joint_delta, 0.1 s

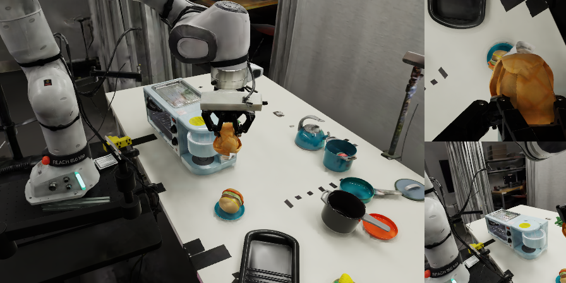R joints -1 -9 -35 -134 -4 128 -93, 399 -282 304, 2 2 -100, -87 49 -1, 38. Camera 54 -949 805, 34 76 -56, 91 -41 0

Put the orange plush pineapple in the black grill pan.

R468638453622582483407462
